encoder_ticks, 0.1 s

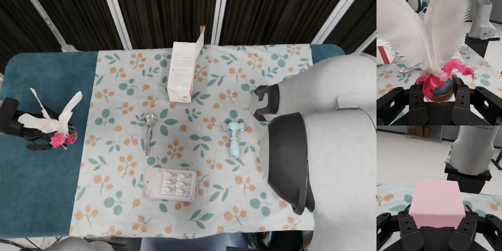R joints 19 36 -24 -123 0 93 113, 287 -323 63, -89 -9 -45, -16 98 11, 60. L joints 43 29 2 -121 -39 84 116, 361 381 136, -7 -94 -32, -100 8 0, 40. Camera 152 -10 844, 36 3 -93, 9 -100 0
2266,2453,1772,649,2050,3110,3330,60,2535,2376,2072,677,1604,3008,3367,40

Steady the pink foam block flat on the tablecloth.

2254,2402,1764,699,2190,2986,3419,21,2535,2376,2072,677,1604,3008,3367,0
